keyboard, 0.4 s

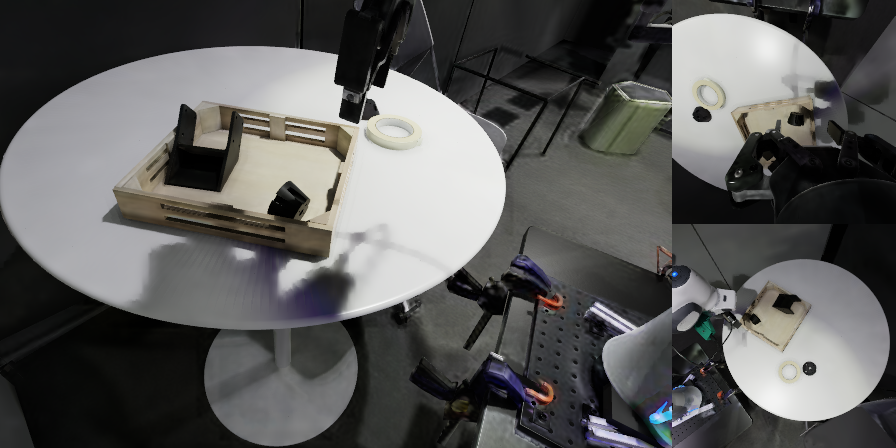R 46 170 373, -7 99 9, -37 6 -93, 74. Camera 384, 6 69 73, 100 -9 0

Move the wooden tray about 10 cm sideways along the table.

> a19 f11 w43 k1 q1 l1 x9
